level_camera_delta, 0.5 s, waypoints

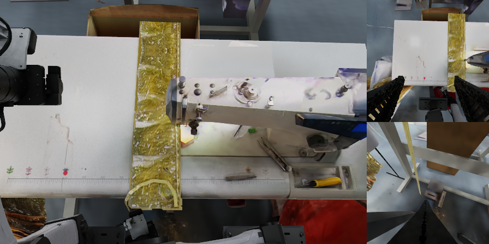R -106 1062 101, -28 60 75, 93 -2 37, 0. L -260 528 290, 0 89 46, 100 -1 2, 94. Camera 845, 4 92 39, 100 -4 0

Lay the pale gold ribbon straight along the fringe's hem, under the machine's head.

R493488502502502503500 L500500500
